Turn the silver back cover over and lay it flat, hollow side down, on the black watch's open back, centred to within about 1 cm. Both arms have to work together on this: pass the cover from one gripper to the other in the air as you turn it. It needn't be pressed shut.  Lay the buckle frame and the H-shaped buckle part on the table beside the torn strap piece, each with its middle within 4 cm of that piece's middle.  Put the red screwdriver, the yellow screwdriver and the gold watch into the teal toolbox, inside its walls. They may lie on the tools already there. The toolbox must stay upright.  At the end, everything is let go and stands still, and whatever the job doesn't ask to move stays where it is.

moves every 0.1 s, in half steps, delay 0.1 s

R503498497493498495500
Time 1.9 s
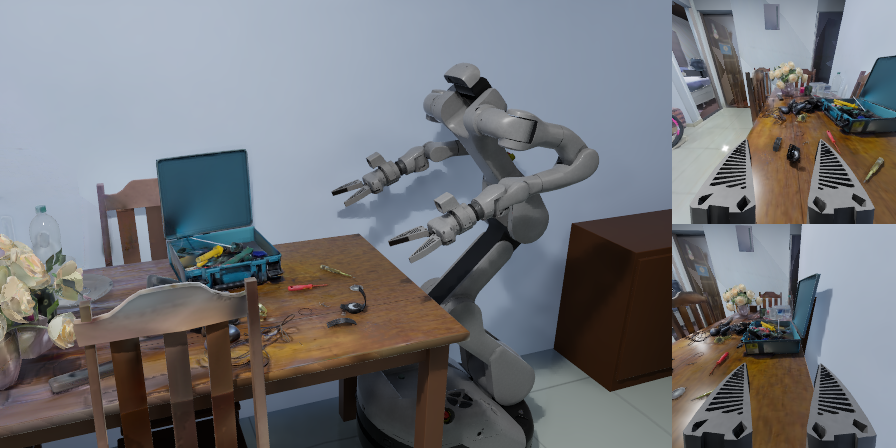C520 R503663767412536469466499594119e662612804 L546664645412535467465501594119e700611700

R506498496486496491500
R509496493480494484500
R511494487473492480500
R511492481471490479500
R511492476471490479500e467550527
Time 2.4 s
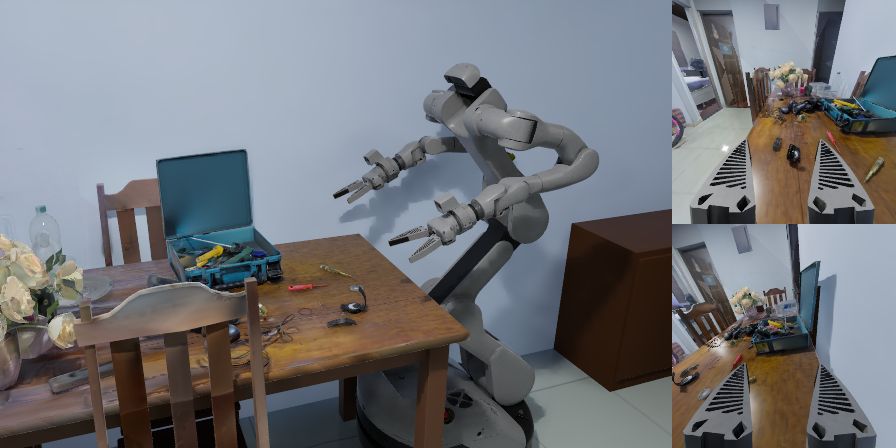C520 R506663765419540458463519591119e659616804 L546664645412535467465501594119e700611700

R509492467473490480500e459552537
R510498461477488481500
R508502454479490482500
R505502449479490482500
R505504438483488481492e435564517
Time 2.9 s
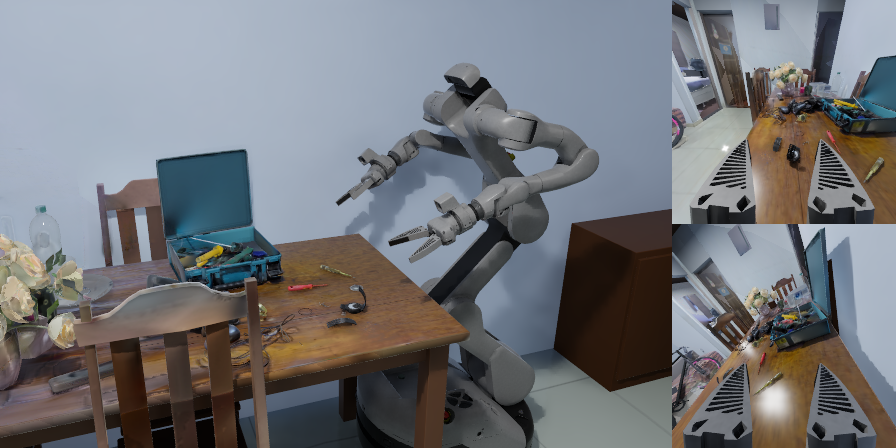C520 R509662756431543442461546580119e648631809 L546664645412535467465501594119e700611700

R503506433487488483492e429560520
R504508429490488486492
R502510429492490487500
R500506447494492492500e454524522
R498506446498492495495e455516537
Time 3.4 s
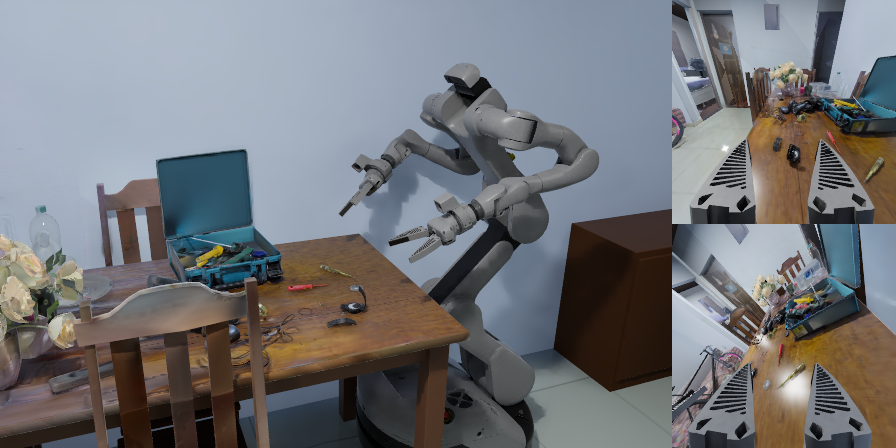C520 R511664739443545431463560571107e632645811 L546664645412535467465501594119e700611700

R501514437499490491495
R500510441498490493500
R495510441500490494500e440522519
R499514432500490494500e434520525
R494514439504490495500
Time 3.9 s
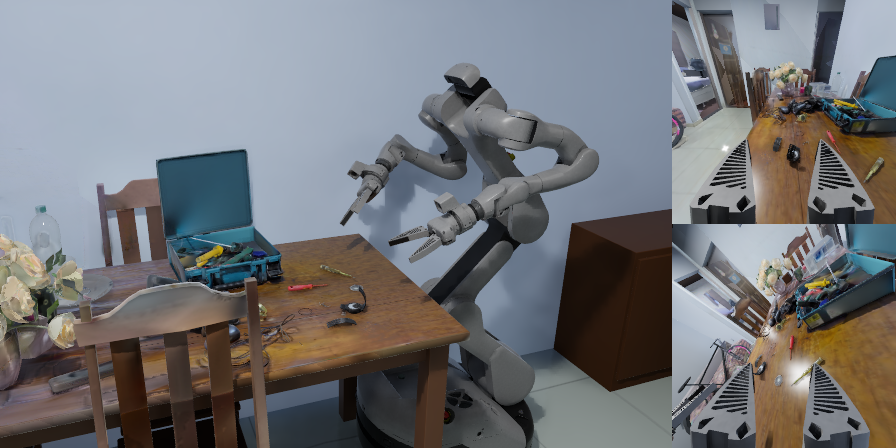C520 R512667723452548426462564567101e620650815 L546664645412535467465501594119e700611700

R494514439504490495491
R494514434505488498491
R495514437505488498500e427518497
R492514438505488498500e422516498
R490520437507488498500
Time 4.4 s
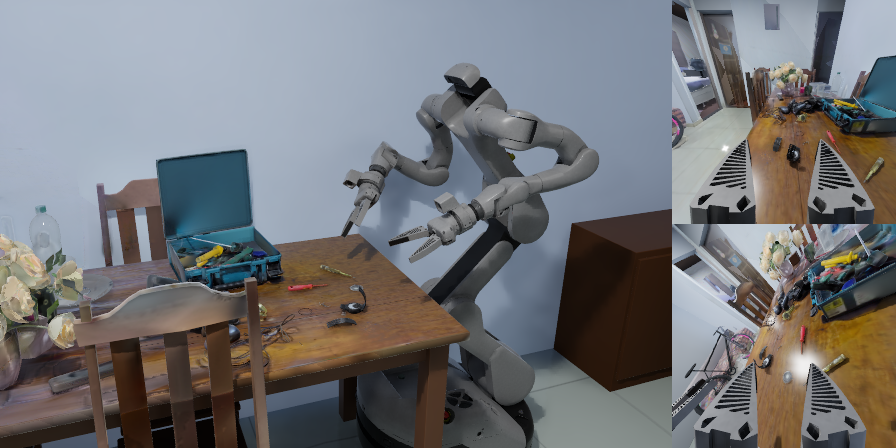C520 R513672707462553424458564565092e603656813 L546664645412535467465501594119e700611700

R490516445506488500500
R488514443508488501492
R493522436511484500492e409506481
R491514452508488501500e422498493
R483516458511488504496
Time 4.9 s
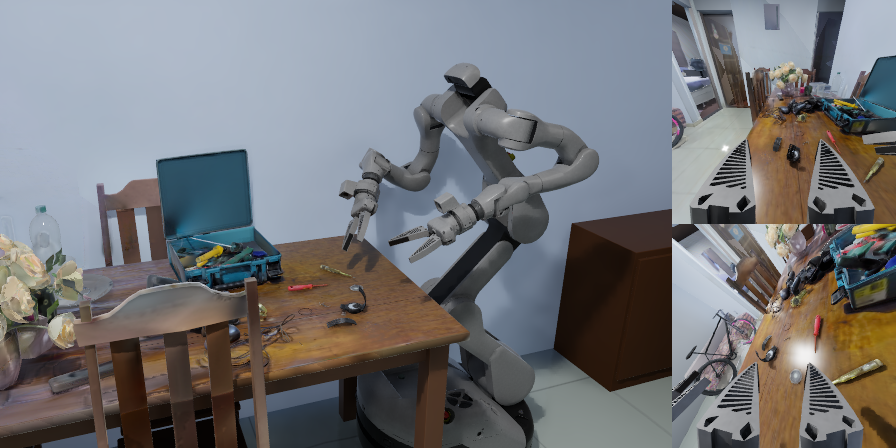C520 R514678692473559424452560564084e585658808 L546664645412535467465501594119e700611700

R492526444513482505495
R488526443515478505493
R486526449516478508500e399480475
R488522455516478510494e402472484
R480522467516480510495
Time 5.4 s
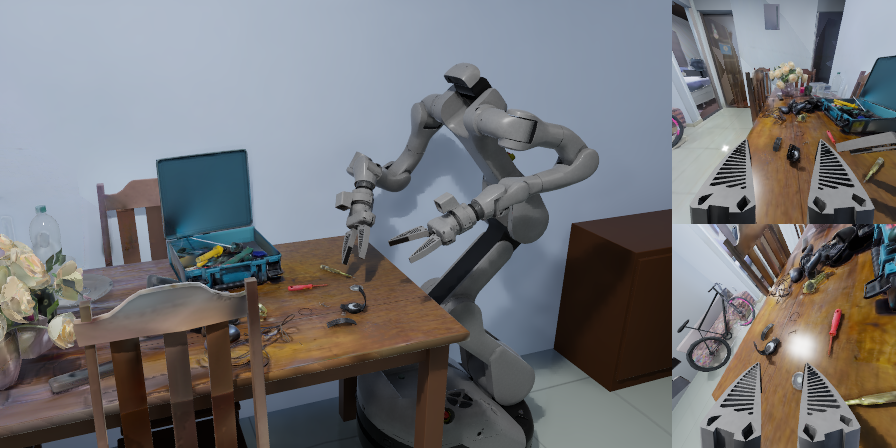C520 R515687679484568429439550562074e565656801 L546664645412535467465501594119e700611700

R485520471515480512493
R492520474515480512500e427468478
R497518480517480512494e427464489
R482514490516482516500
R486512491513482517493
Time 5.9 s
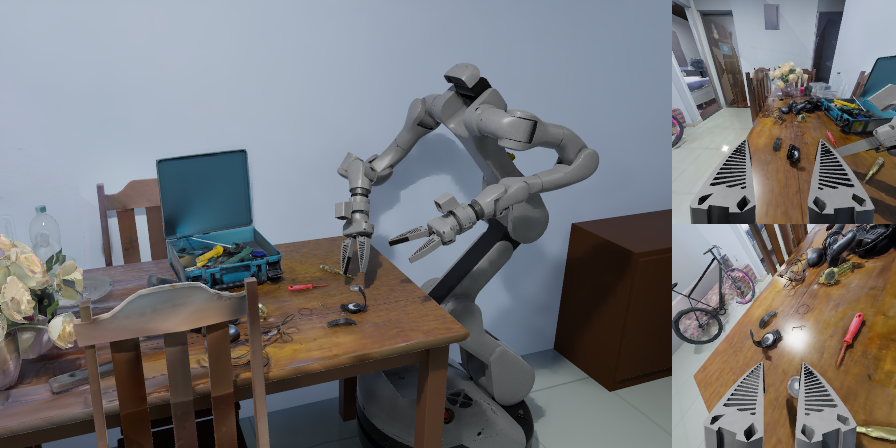C520 R515694673490577437424535555063e548650796 L546664645412535467465501594119e700611700

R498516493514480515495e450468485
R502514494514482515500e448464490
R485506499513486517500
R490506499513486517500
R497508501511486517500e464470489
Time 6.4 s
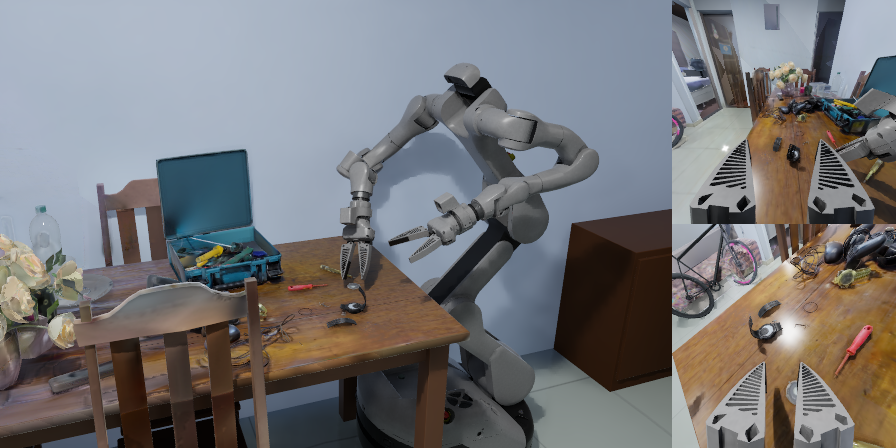C520 R516699672489583445413518546057e538644792 L546664645412535467465501594119e700611700

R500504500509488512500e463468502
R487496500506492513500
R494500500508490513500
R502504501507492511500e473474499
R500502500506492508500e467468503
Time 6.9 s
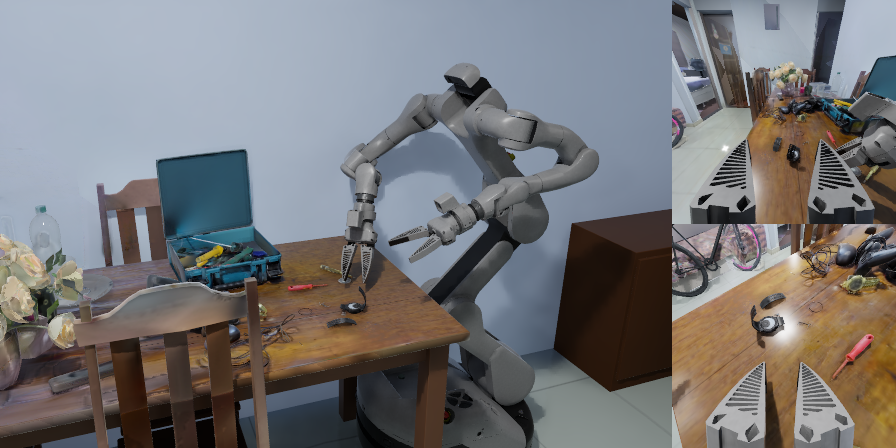C520 R517702673485586451407505537057e533639790 L546664645412535467465501594119e700611700

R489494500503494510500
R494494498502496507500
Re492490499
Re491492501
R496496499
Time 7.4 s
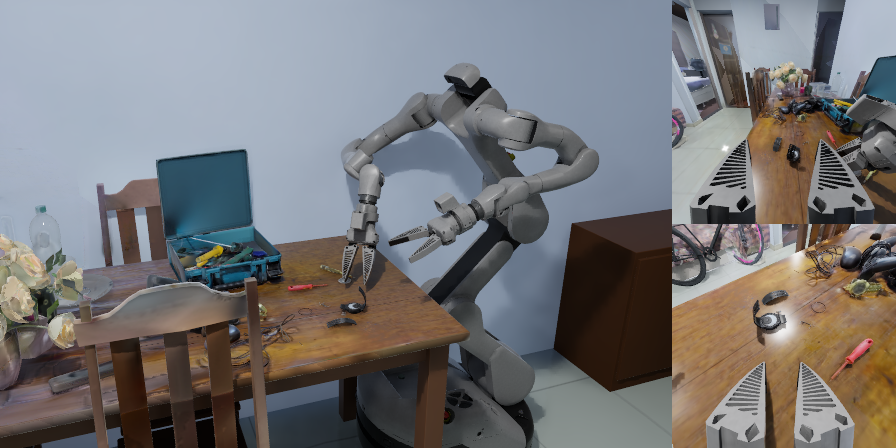C520 R517702673482586453406499534057e528635790 L546664645412535467465501594119e700611700

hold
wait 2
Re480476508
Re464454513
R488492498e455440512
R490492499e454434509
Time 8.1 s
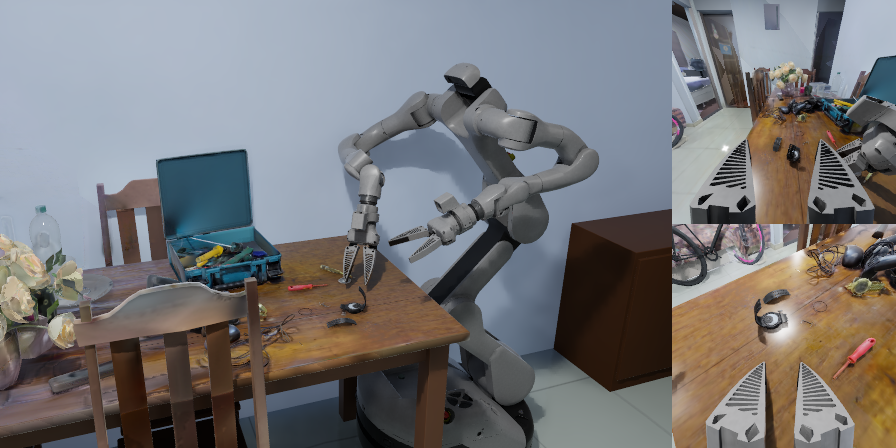C520 R517702673483586453406500534057e524629791 L546664645412535467465501594119e700611700

R493496502e452426509
R492498504e453418507
R490500503e454412503
R490500505e456408499
R490500505e460406494
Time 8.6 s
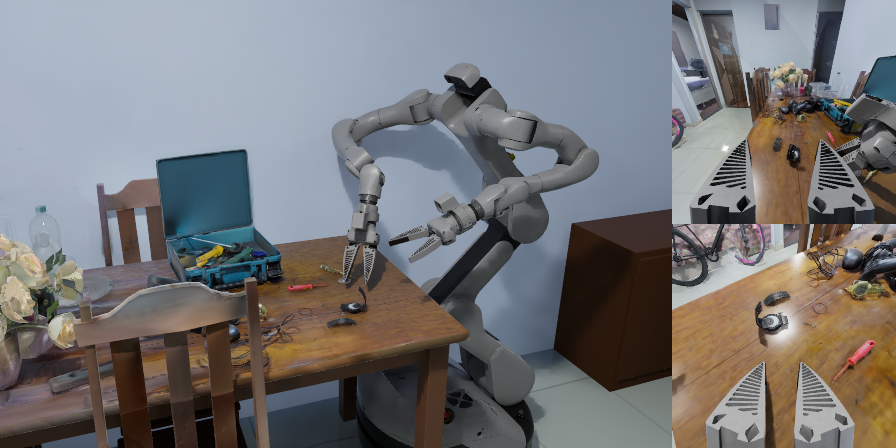C520 R518701672483586452406500533057e516616792 L546664645412535467465501594119e700611700

R489500507e464404489
R488502509e467402484
R487502508e473400480
R487502508e477400475
R484502509e482402472
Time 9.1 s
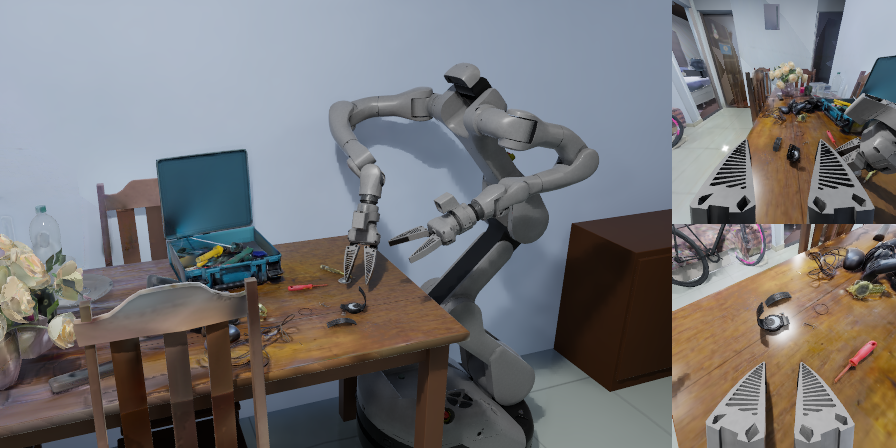C520 R518701672484586452406500533057e510599788 L546664645412535467465501594119e700611700

R483502511e486402467
R483502511e492402463
R484500509e496404456
R482500509e501410456
R482500509
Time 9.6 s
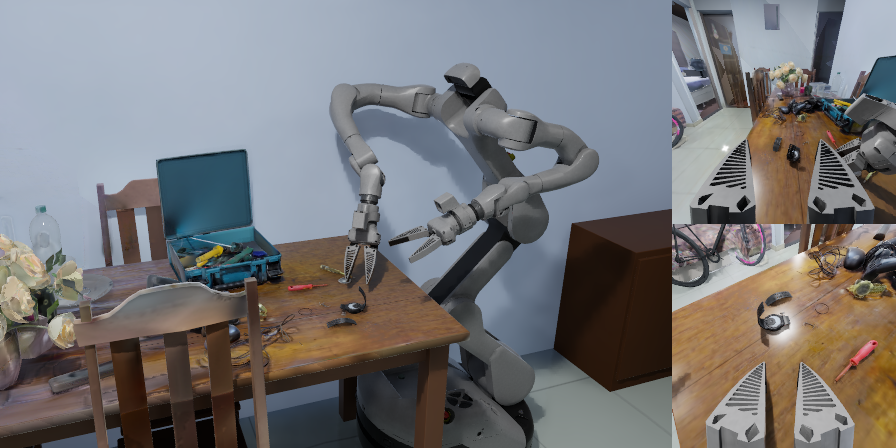C520 R518701672484586452406501533057e508583782 L546664645412535467465501594119e700611700

R482502509
R489506513
R493506508
R496502505
R497502503
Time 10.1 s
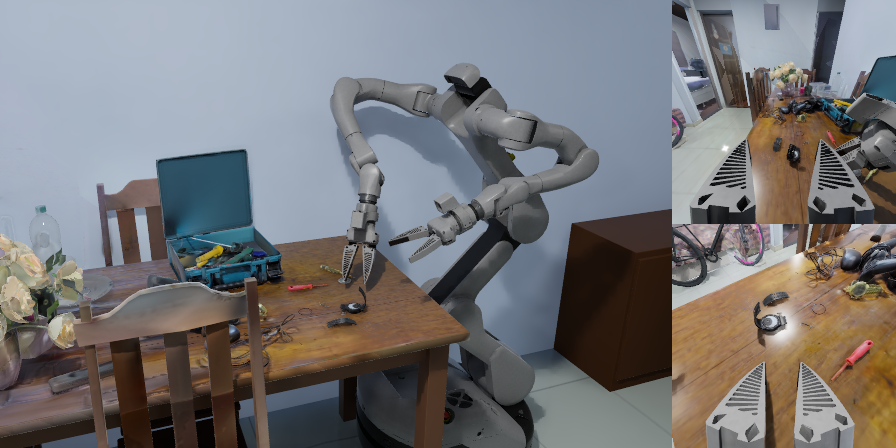C520 R517701673483586452406500534057e508577779 L546664645412535467465501594119e700611700

hold
hold
hold
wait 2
R494500511500502500500
R489500519500504500500
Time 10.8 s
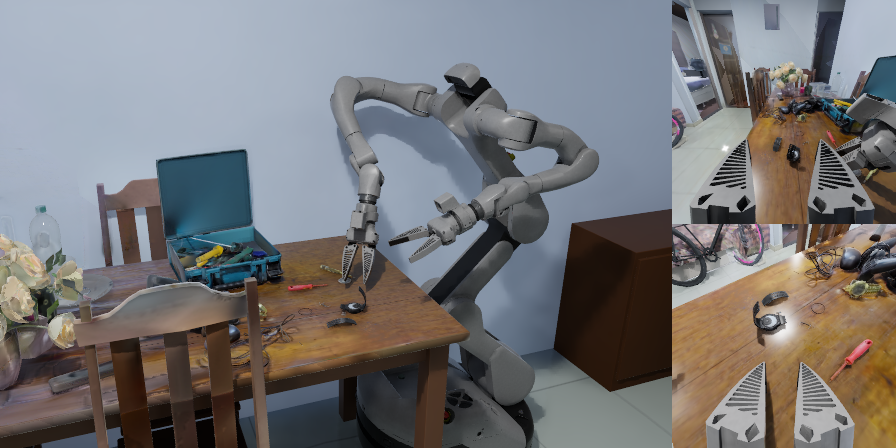C520 R516701673482586452406500534057e508576779 L546664645412535467465501594119e700611700

R478500532500508500500
R471498539497510501500
R472498537497508501500
R484498520
R486496514500504500500
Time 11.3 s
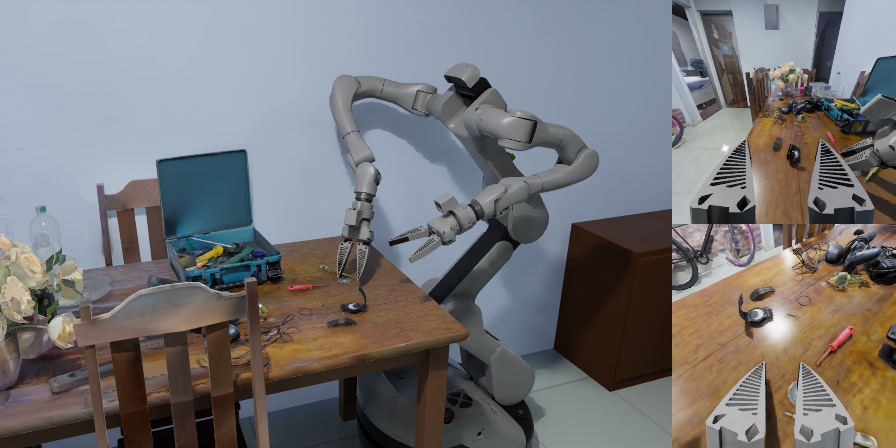C520 R512702681480586453408500540057e507575786 L546664645412535467465501594119e700611700

R488498517
R487498519499504502500
R488498515
R492498512499502502500
R492498510500502500500
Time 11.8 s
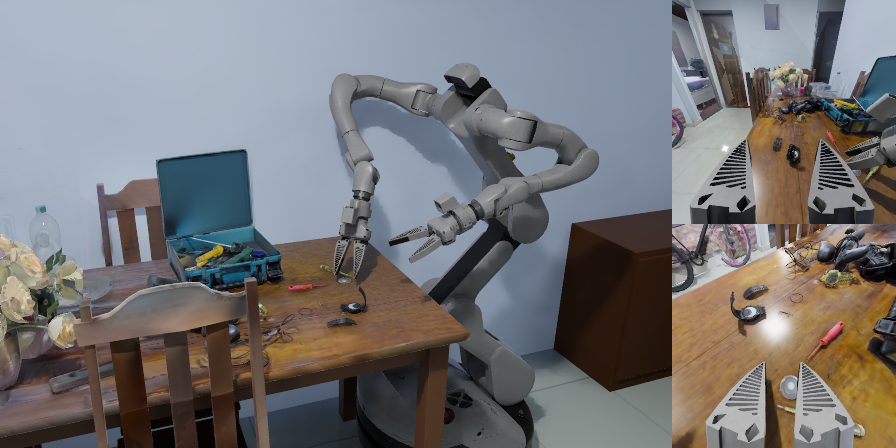C520 R509702685478586454409500542057e508574789 L546664645412535467465501594119e700611700

R492498510498502499500
R492500510
R492500510500502500500
R494498504
hold
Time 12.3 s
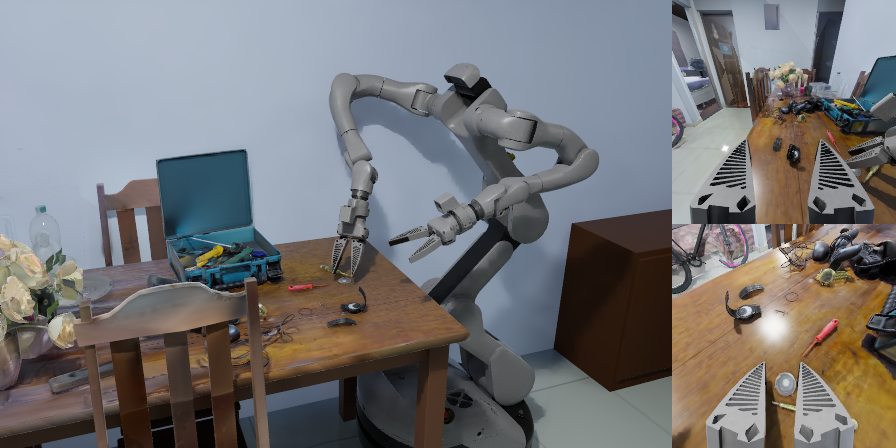C520 R508702687478586453410500544057e508574792 L546664645412535467465501594119e700611700

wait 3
R499504502
R497506503
R495510502
R495512502
R495514502
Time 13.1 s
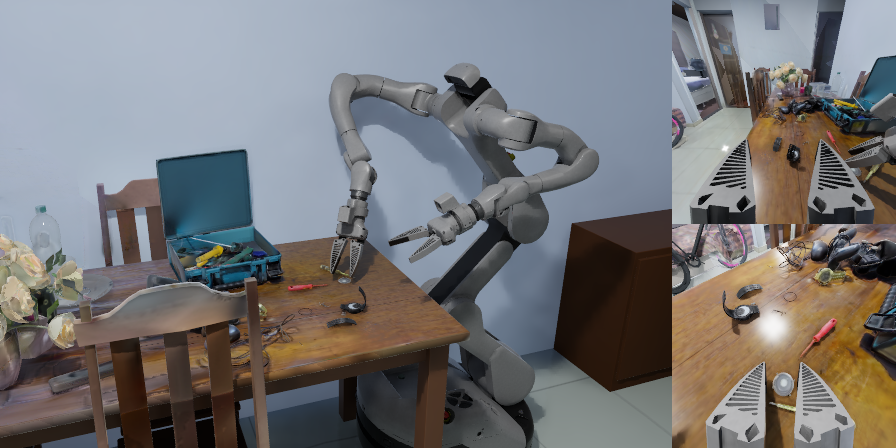C520 R506702687477586454410500544057e508574792 L546664645412535467465501594119e700611700

R497510501
R498510499
R501512498
R501514498
R501510498
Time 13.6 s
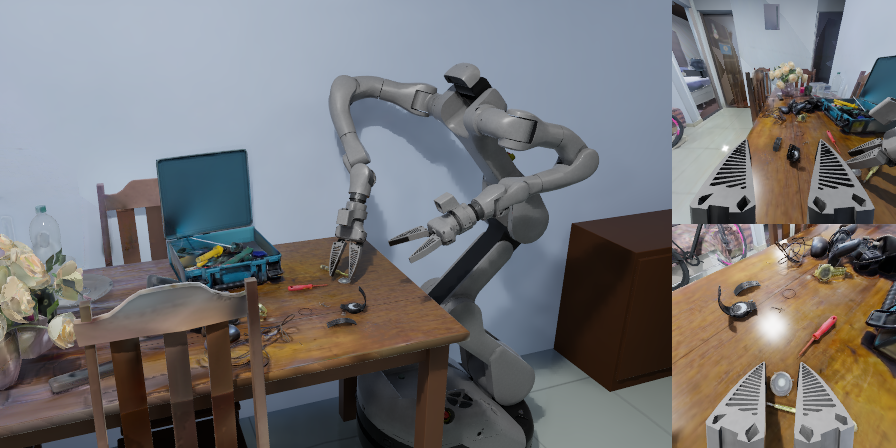C520 R506705688477586454410500544057e508576792 L546664645412535467465501594119e700611700

R501510498
R501512498
R503514499
R503510499
R502506501
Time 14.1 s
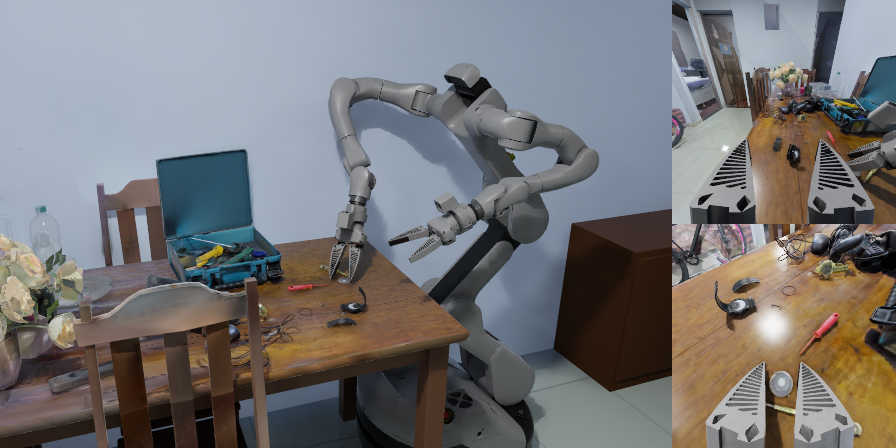C520 R506707688477586454410500544057e508577791 L546664645412535467465501594119e700611700

R503506503
R504506506
R506504508
R504504508
R504504508
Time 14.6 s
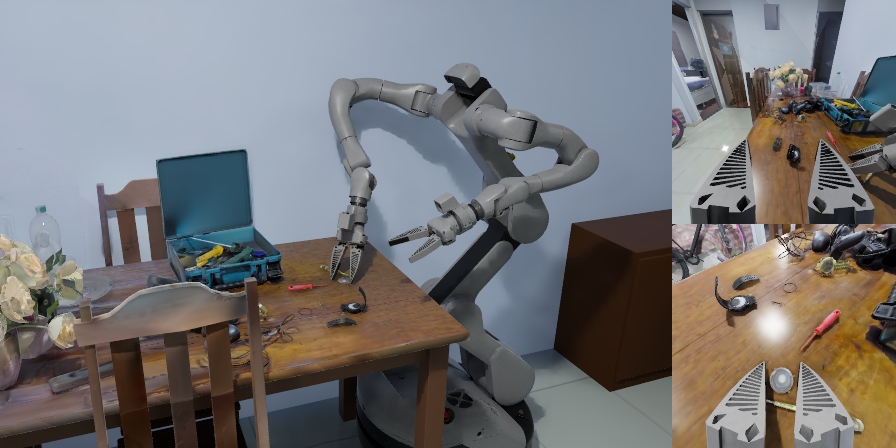C520 R507708689478586454410500544057e508578792 L546664645412535467465501594119e700611700

R504504508
R506504506
R504504506
R506504508
R506504508
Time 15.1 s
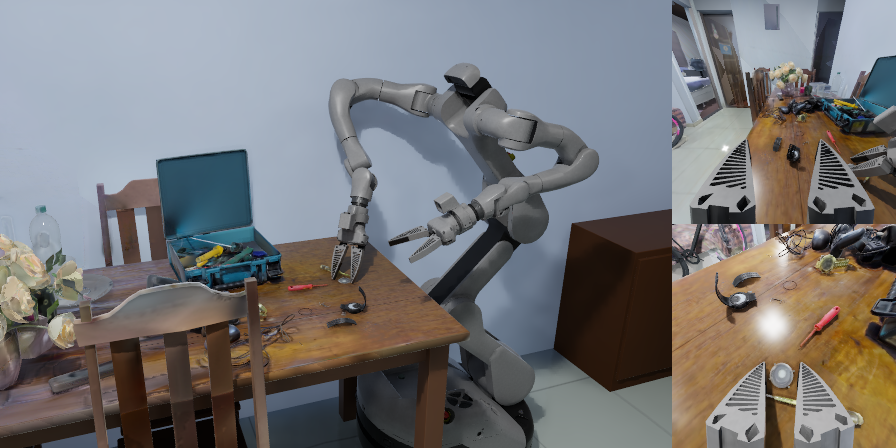C520 R508709691478586454410500544057e508578793 L546664645412535467465501594119e700611700

R506506508
R505506510
R506508513
R500500500
R500500500
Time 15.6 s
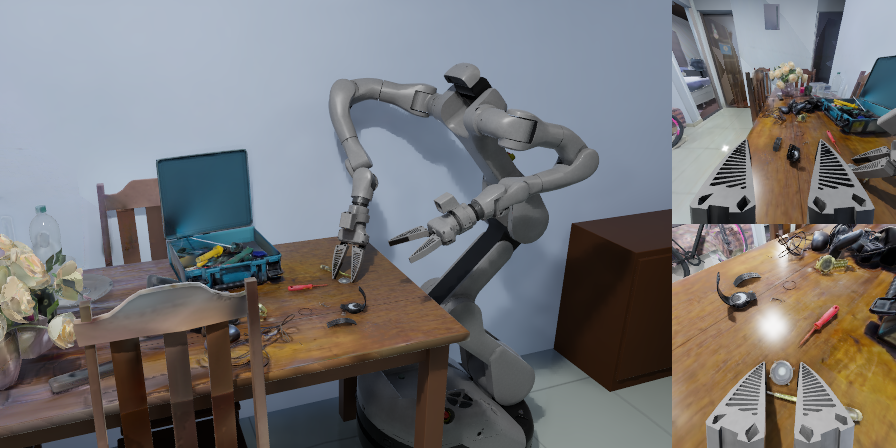C520 R508709692477585453410500544057e508578795 L546664645412535467465501594119e700611700

hold
hold
hold
R503502503499498502493
R506502506499498502493
R506502506
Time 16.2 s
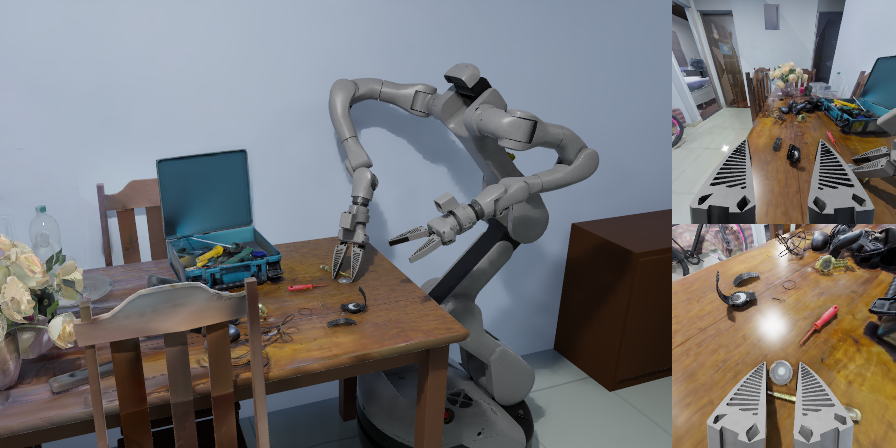C520 R508709692477585453410500543051e508578795 L546664645412535467465501594119e700611700

hold
hold
hold
hold
R502502501500500500482
R500500500500500500482
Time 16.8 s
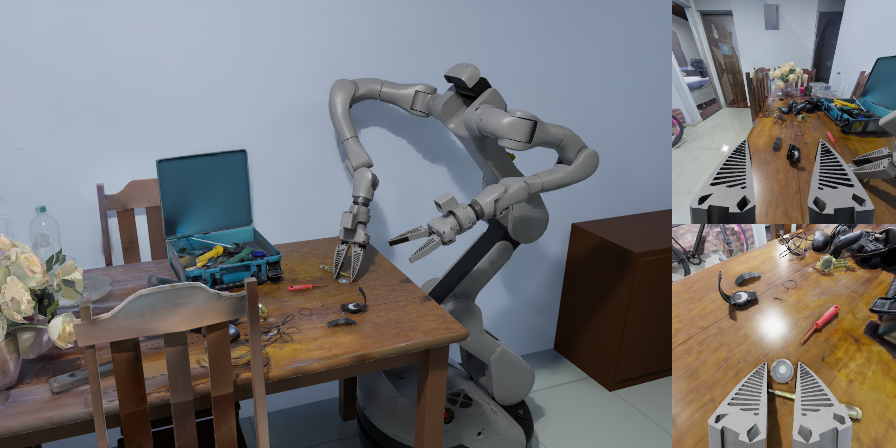C520 R509709693477585453410500543045e508578795 L546664645412535467465501594119e700611700

R500500500500500500491
R498496499
R496494499
R498496499
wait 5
R505482485501508498500 L494496500501504503500
R514464471502514494500 L489490500501508504500
R524450457503516492500 L483486500499510508495
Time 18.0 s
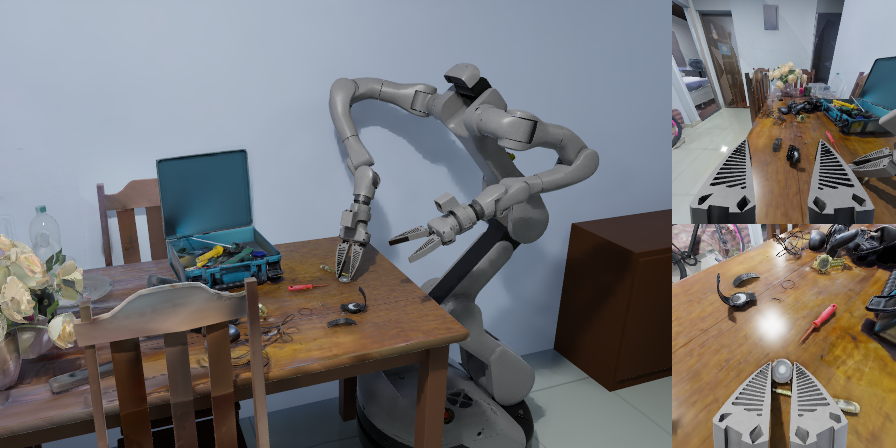C520 R509706692476586455412501547035e508577794 L546664645412534468466500594119e700611699

R524446457505518493500 L478484501500512511495
R524444456505518493500 L477484500500512511500
R522444455503514491500 L477482500500514511500
R519444454501514490500 L475480500500514511500
R510452461501512492500 L478482501501512509500
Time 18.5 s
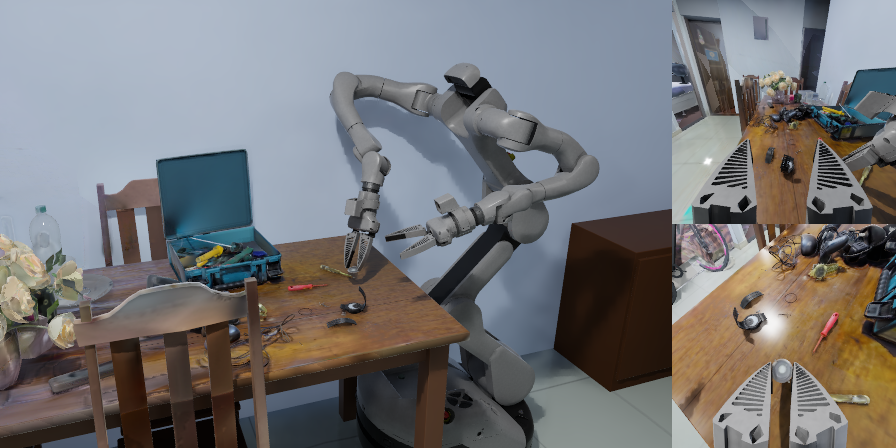C520 R516693681477589461421506561035e508573785 L541660645406527478476498597114e699615694

R506452460497508490500e504466476 L474478501500514511492
R503446456496506488500e506464483 L470476500502518513492
R497458465496502494500 L479482499501512509500e492518468
R492468469492496493500 L479482499500512511500
R493464466488494487500 L475476500500516513500
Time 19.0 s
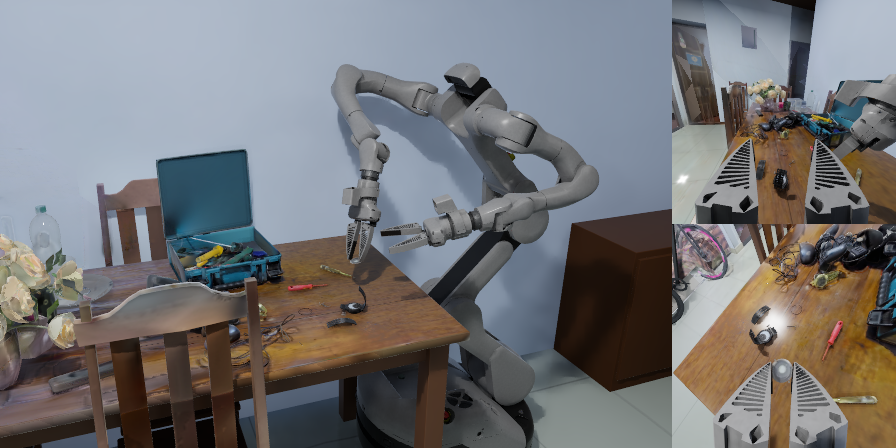C520 R517682673483590460425514565035e508568781 L536656645402519489488495599105e696621687

R479458458481490487500 L469474498499518515493
R472464460479486486500 L466472499501518515493
R465474462477482488500 L466472499501518515492
R463482461475480487500 L466470499501518515500
R463488461473480486500 L467470497499520515494
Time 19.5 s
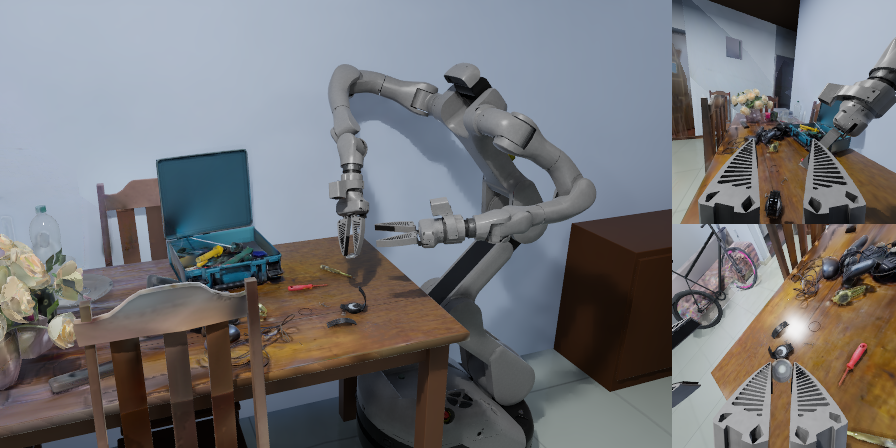C520 R512673662500583444420533550035e508569788 L529650646400508505504493600095e690629677

R461492461473482486500 L468470495499520515500
R462494457474484484500 L467470497501518515494
R464492451474484484500 L467470497501518515500
R471486445474488484500 L469470498501518515494
R474484446476490483500 L469468498499518515500
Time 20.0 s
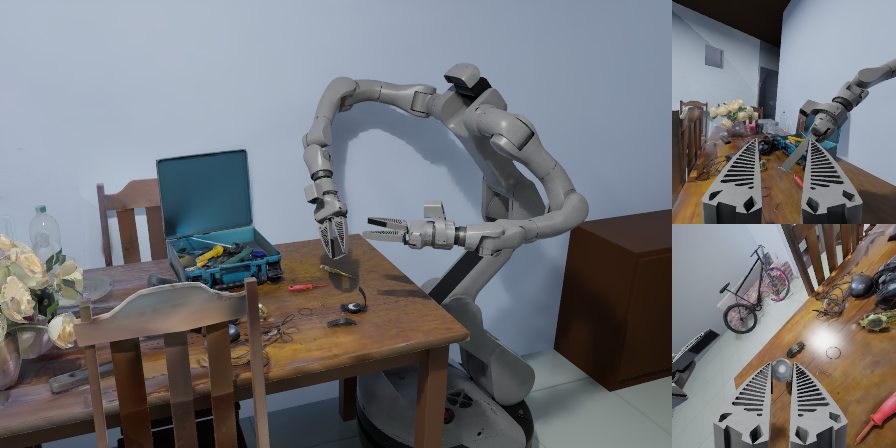C520 R503668650519565427419553526035e507580787 L521644645402496521521493597085e680636665

R479476450479494482500 L468470499501518515495
R483472453481498481500 L466470499501520515500
R488462462485502478500 L467470497500520517494
R489454471485506476500 L467468497500518517500
R493440485488508473500 L467468497501518515494
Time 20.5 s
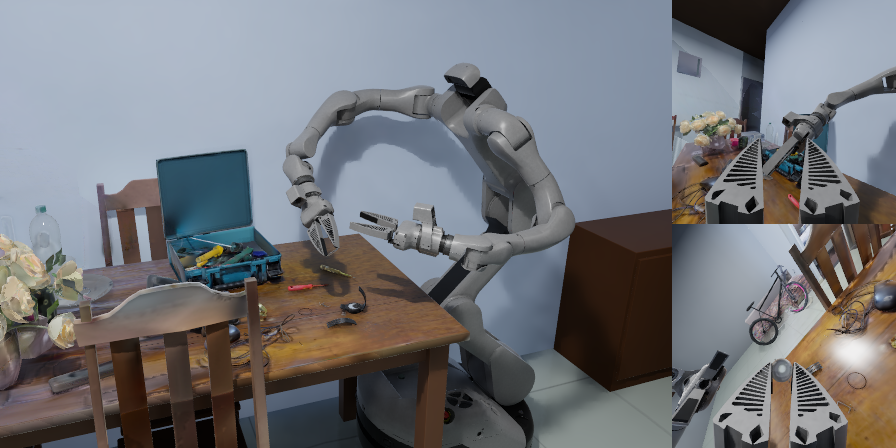C520 R498659639531547417429570513035e508590779 L514638645408484537538496592076e667642654

R492434497493508472500 L469466498501518515500
R492430512495510471500 L470468496499516515494
R490430522497510471500 L472472494500516513500e441494450
R493442521497508478500 L480476497500512511500e455488452
R494444523498506480500 L482480496499510510500
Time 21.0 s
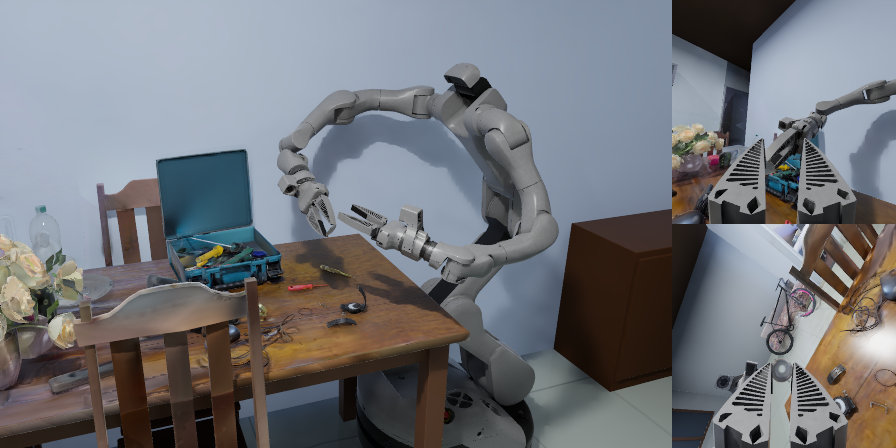C520 R497643641534534412450585514035e508590781 L507632645417474549551500586067e652645644

R494444528498506480500 L484482498499510508500
R493446527498506482500 L484482497501510509500
R495456521499506485500 L488484498502508507500e468482465
R496472511501504492500 L491488497501504504500e484476467
R497478509500502494500 L496496494
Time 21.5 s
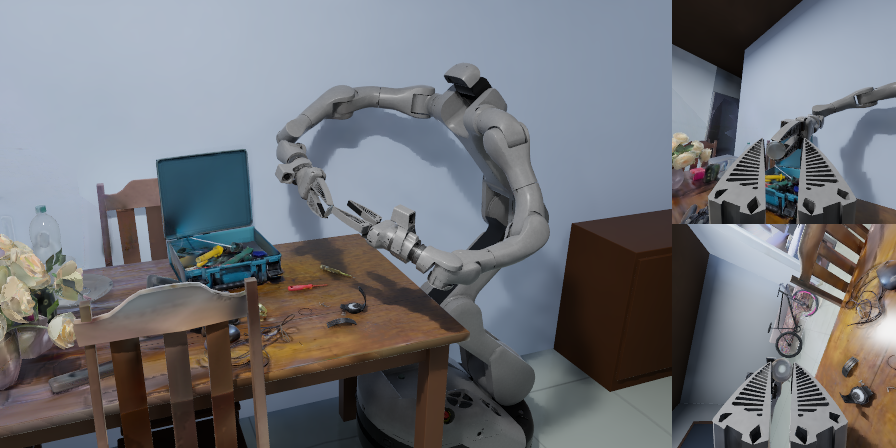C520 R495632646534528410464592516035e508586787 L504629646423468556558503581067e643643638

R499476510498502493500 L498498495
R498478512498502493500
R499480508500502494500 Le502482482
R498484506 Le504478478
R500486506499502496500 L501504498
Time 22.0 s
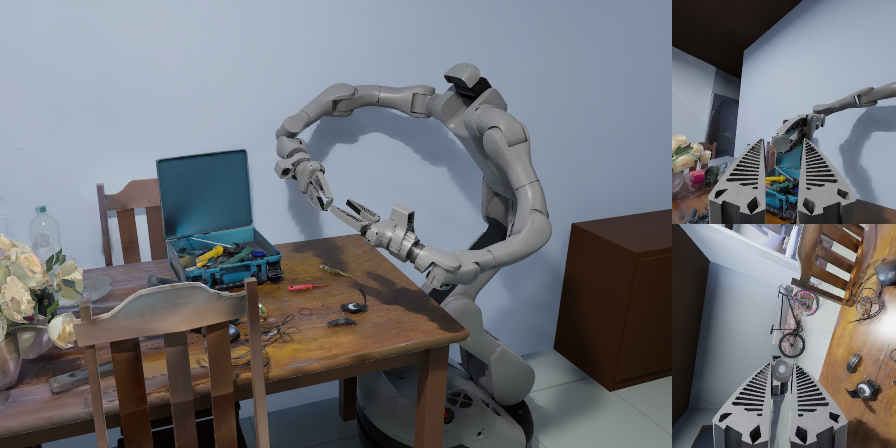C520 R495627649534527410470594516035e508585790 L504628645424468556558504581067e643640634

R500486506
R498488506499500496500
R498488506 Le502480482
R499492502 Le502480482
R500494500
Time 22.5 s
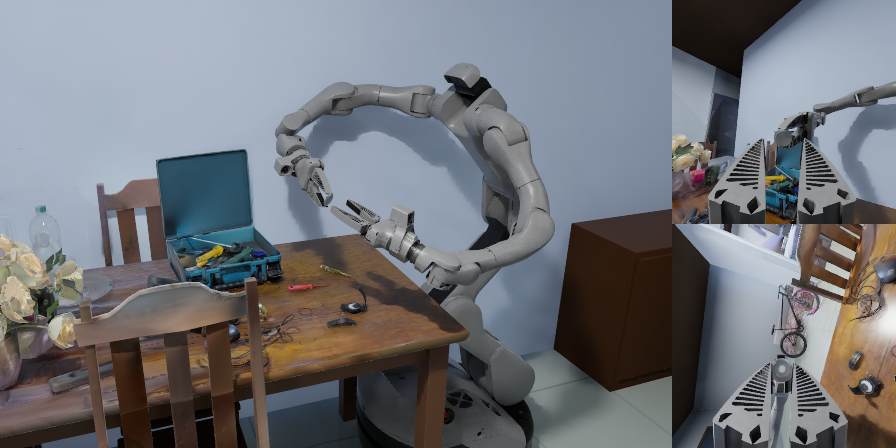C520 R495625650534526410473595517035e508584791 L504629645424468556558503581067e643638632

R501496498
R501496498
R501496498
R501496498
hold
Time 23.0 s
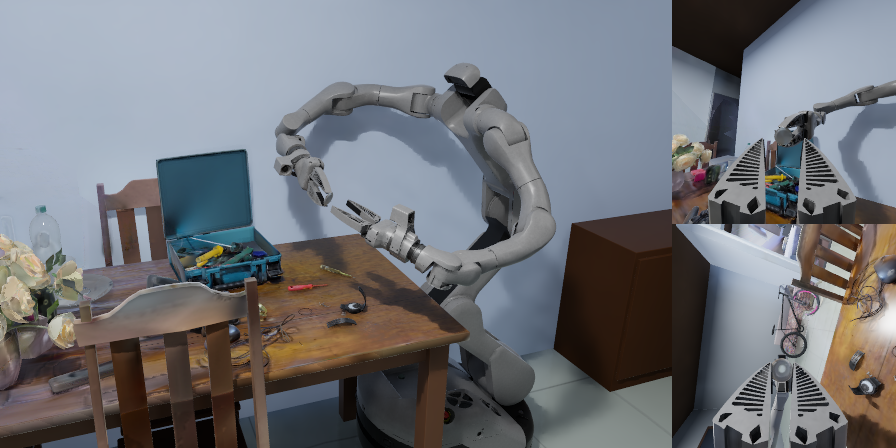C520 R495625650534526410473595516035e508584791 L504629645423468556558504581067e643637631

hold
hold
L492496506
L485492512
L478488520
L476486521
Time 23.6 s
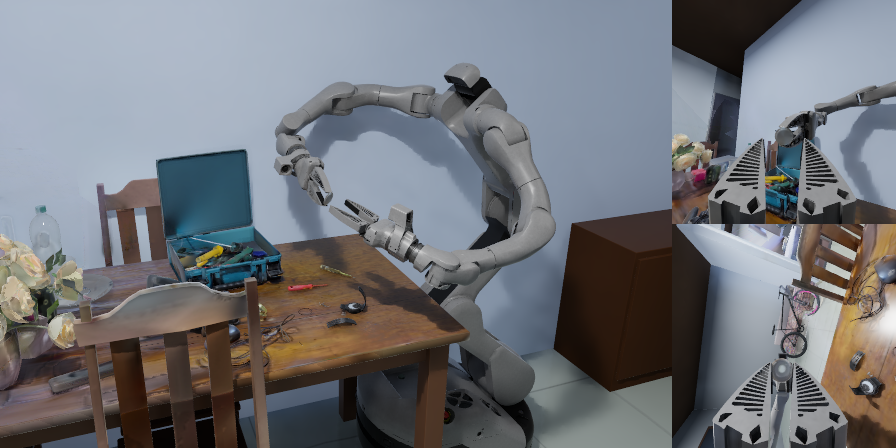C520 R495624650534525410473595516035e508584791 L502628646423468555557503582067e643637631

L478488520e487492489
L483490517e489490488
L487488512
L488488509
L490490509
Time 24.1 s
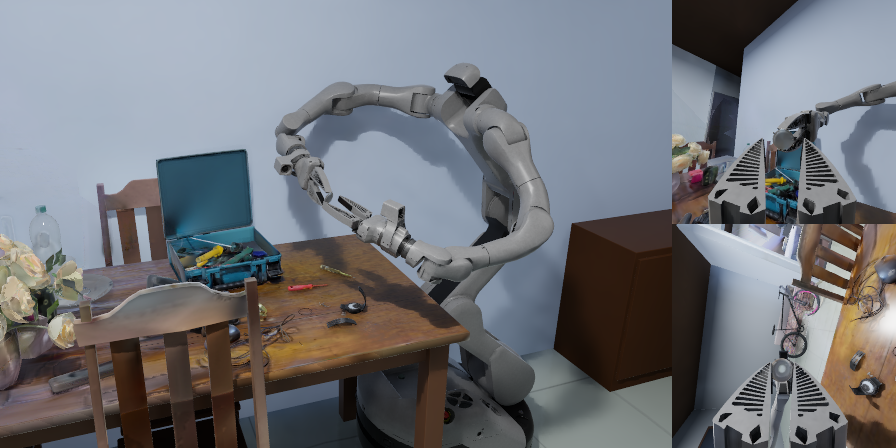C520 R495624650534525410473595516035e508584791 L498627649423468555558503582067e641636630

L490490511
L490492511
L490494511
L493498508
L497498508498502499465
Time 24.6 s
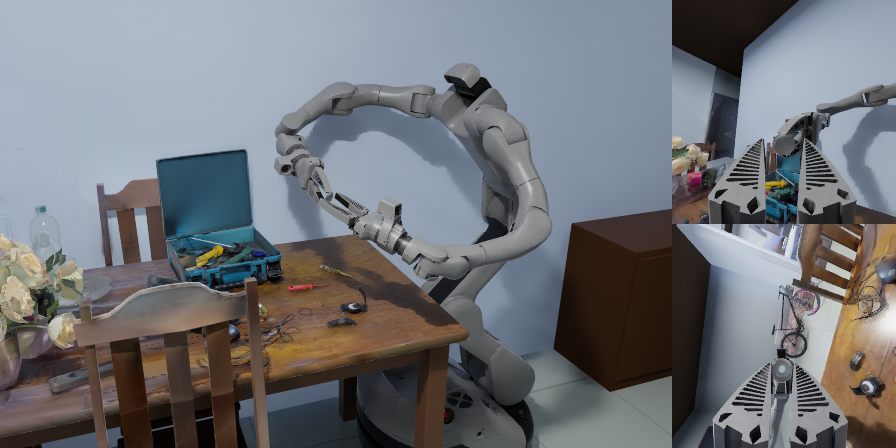C520 R495624650534525410473595516035e508584791 L496625651423468555557503582067e639636629

L498500506498502499465e498492493
L498500506497500501484
L501498504499500502494
L501498504500502500494
L501500504500502500494
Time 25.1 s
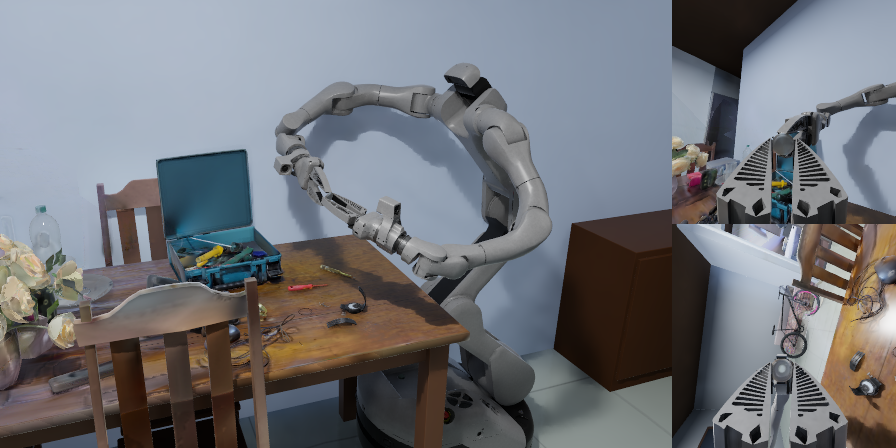C520 R495624650534525410473595516034e508584791 L495625651423468555558503582038e639635629

L501500504498502499504
L501500504
L501500504
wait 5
R500500500501502498527
R500500500501502498527
R502500501498500499517
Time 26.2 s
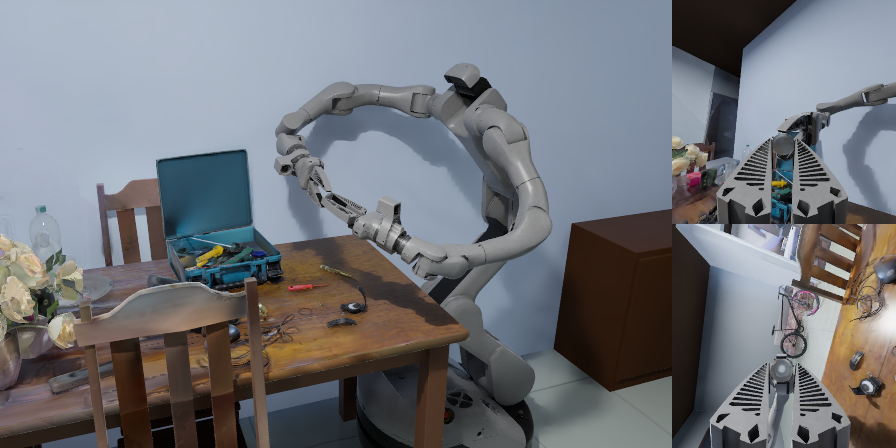C520 R495624650534525410474595517051e508584791 L495625651423468556558503582038e639635628

R495502502
R495504502
R497504501
hold
R491500507506498506500 L503502497498498493500
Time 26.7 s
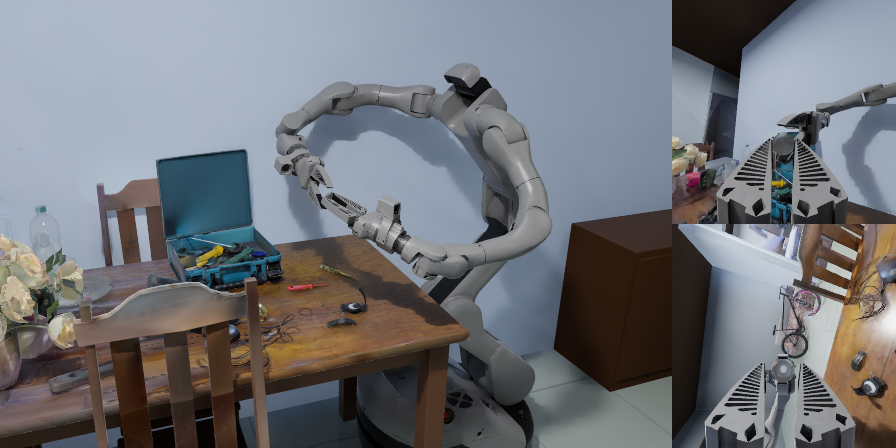C520 R495624650534525409474595516060e508584791 L495625651423468556558503581038e640634628

R483496513511496510500 L509506493495496485500
R474492520519492519500 L516512484490494475500
R467494528525488526500 L521520482487492466500
R459504537524488528500 L522528486486492463500
R456518540522488527500 L522538493488494462500
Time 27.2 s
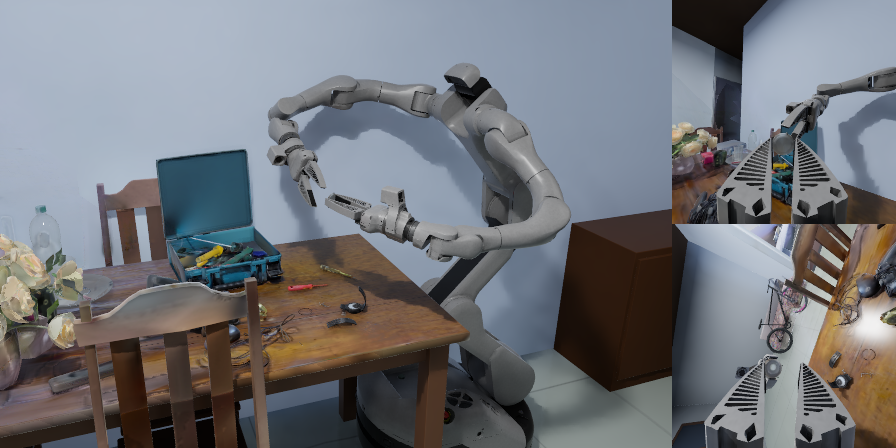C520 R488625656534542416459587527060e507577785 L498626648417487554554501584038e649624624

R472516526516494516500 L516530497492498474500
R477518524514494514500 L514534496493498476500
R471538539519492519500 L511536487492494474500
R473532533517492519500e506476477 L510534489492494476500
R479534535517492519500 L510540491492494474500
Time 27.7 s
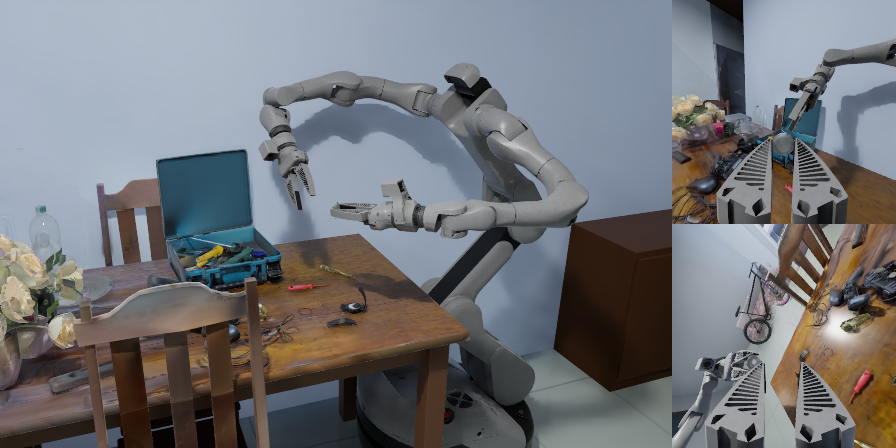C520 R479633665531561427443573537060e508573777 L501633646415512551551496586038e656610620

R476536538518490521500 L508542488491494471500
R482534534515492518500 L507538492492496476500
R486536533517492519500 L508542490490494473500
R484546545523490525500 L509546486488492468500
R489528530515492518500 L506532494491496478500
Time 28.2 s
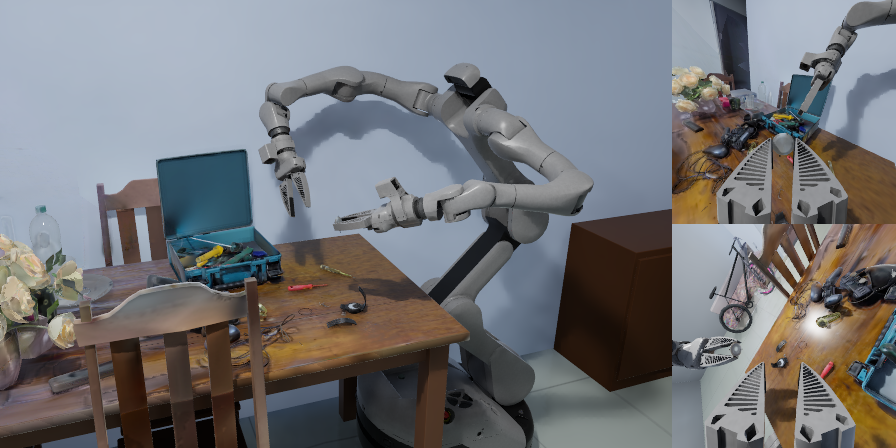C520 R474644675524576440429556543060e509568776 L503643643418536544545492589038e656600618

R491528531514494515500 L506532494491496478500
R487544544519492519500e505464515 L507538487490494473500e472474488
R491536537516492516500e506466513 L504528489490496480500e474484489
R494528530515492518500 L501522490490496480500
R492542540518492521500 L504530489490494475500
